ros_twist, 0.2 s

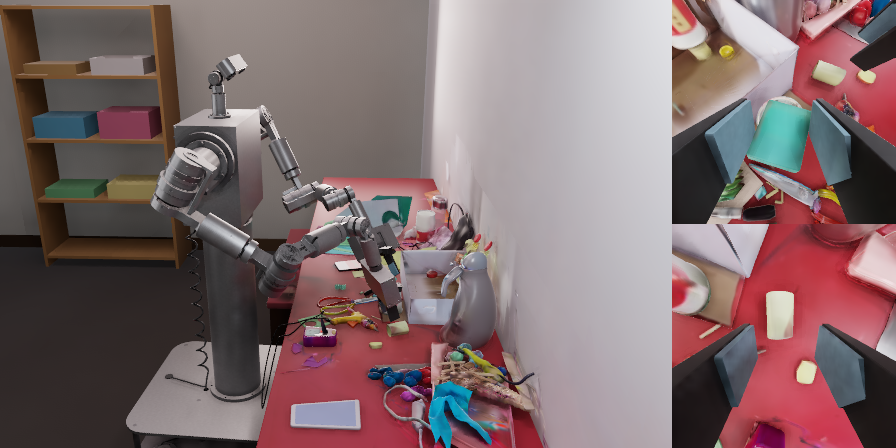R 513 -187 86, 28 15 -95, 42 -91 -2, 46. L 507 -16 125, 47 -44 -76, -67 -74 1, 43. Camera 512 -1715 906, -9 93 -34, 100 10 0

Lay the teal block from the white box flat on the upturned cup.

right_twist: {linear: {x: 0.000, y: 0.000, z: 0.000}, angular: {x: 0.00, y: 0.00, z: 0.00}}
right_gripper: {position: 0.046}
left_twist: {linear: {x: 0.032, y: -0.022, z: -0.028}, angular: {x: -0.01, y: 0.02, z: -0.04}}
left_gripper: {position: 0.037}
